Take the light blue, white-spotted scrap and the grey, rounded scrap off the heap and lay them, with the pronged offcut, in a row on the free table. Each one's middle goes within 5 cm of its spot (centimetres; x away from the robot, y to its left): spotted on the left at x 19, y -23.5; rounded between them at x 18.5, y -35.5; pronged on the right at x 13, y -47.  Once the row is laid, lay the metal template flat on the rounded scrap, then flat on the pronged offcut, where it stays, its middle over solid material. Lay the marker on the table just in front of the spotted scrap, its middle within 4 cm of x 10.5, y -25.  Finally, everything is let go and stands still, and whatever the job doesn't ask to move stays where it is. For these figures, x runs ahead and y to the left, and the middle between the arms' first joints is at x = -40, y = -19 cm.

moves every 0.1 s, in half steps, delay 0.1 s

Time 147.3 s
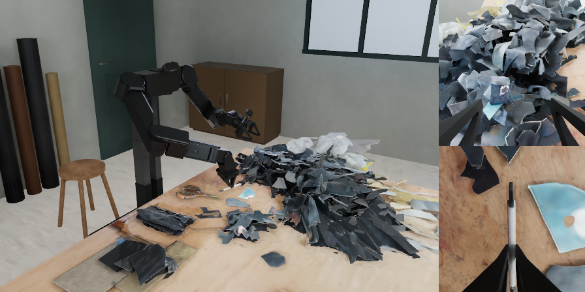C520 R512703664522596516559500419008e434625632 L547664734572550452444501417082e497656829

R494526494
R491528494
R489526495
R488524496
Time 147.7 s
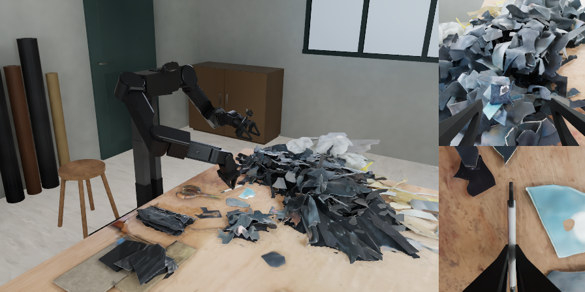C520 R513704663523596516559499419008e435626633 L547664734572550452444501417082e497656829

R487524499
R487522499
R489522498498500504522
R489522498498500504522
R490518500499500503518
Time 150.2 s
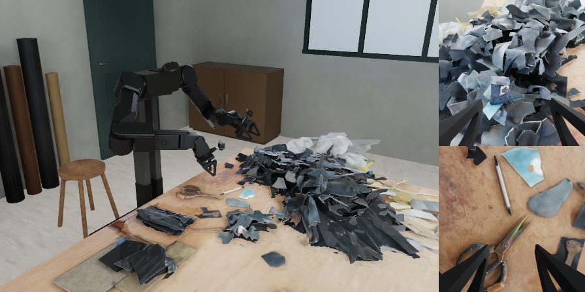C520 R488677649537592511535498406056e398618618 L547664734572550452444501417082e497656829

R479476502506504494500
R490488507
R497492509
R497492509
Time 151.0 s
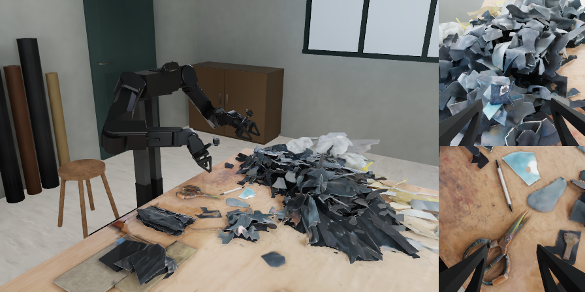C520 R485673649541590512532498405059e392616617 L547664734572550452444501417082e497656829

hold
hold
hold
hold
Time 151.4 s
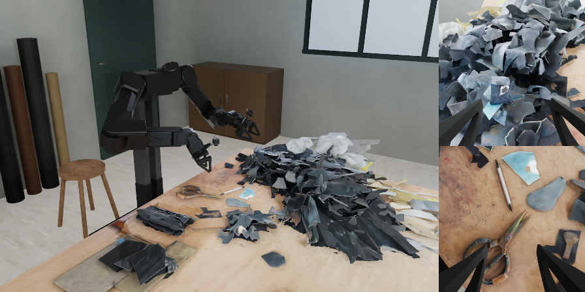C520 R485673649541590512532499405059e392616617 L547664734572550452444501417082e497656829

hold
hold
hold
hold
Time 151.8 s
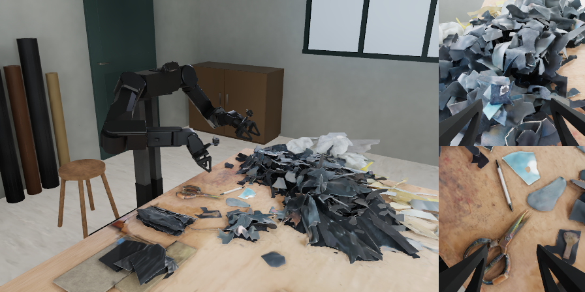C520 R485673649541590513532499405059e392616617 L547664734572550452444501417082e497656829

hold
hold
hold
hold
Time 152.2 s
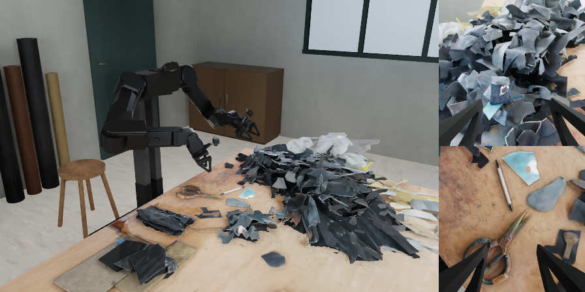C520 R485673649541590513532499405059e392616617 L547664734572550452444501417082e497656829

hold
hold
hold
hold
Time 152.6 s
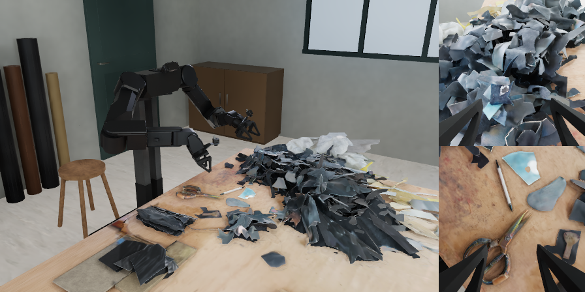C520 R485673649541590513532499405059e392616617 L547664734572550452444501417082e497656829

done
